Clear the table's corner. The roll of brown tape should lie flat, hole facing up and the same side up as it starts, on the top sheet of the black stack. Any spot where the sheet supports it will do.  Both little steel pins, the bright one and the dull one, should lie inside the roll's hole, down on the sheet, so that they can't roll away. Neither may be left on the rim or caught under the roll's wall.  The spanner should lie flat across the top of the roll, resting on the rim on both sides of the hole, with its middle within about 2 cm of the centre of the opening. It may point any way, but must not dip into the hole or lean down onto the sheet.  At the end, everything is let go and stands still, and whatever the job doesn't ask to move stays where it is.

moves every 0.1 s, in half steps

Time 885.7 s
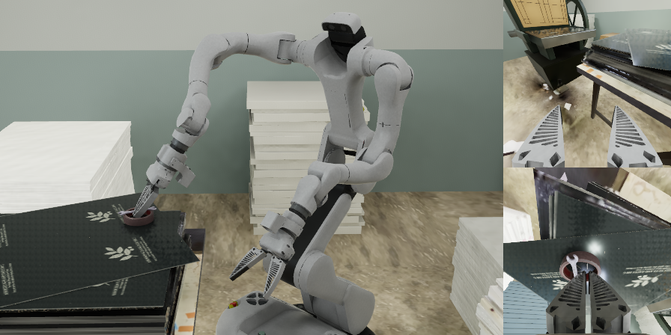C520 R409689654447582479535499406006e462581748 L497712587445562444429500570119e609656685 E500533

hold
hold
hold
R499490501
R499482501
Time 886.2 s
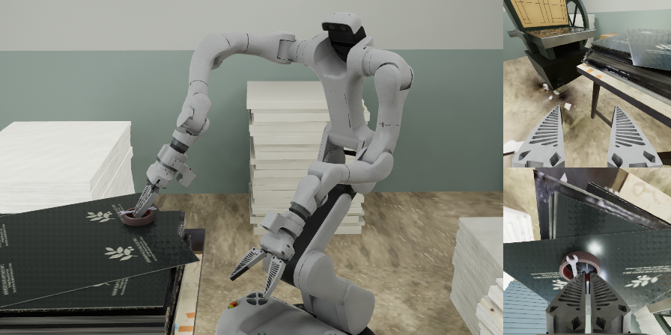C520 R409688654447582479535500406007e462580748 L497712587445562444429500570119e609656685 E500533

R503452500
R507428502
R518400505
R528386509
R520424503
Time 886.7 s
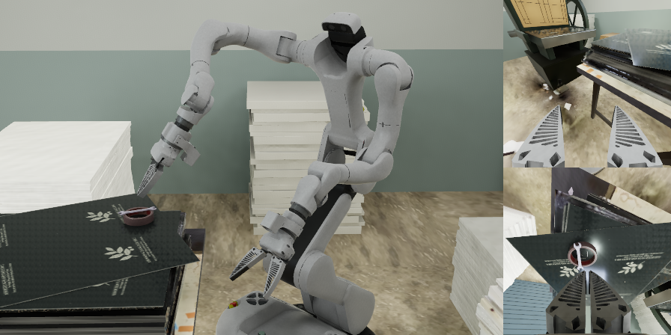C520 R413670655447582480535500406007e460570752 L497712587445562444429500570119e609656685 E500533

R504468499
R499496501
hold
hold
hold
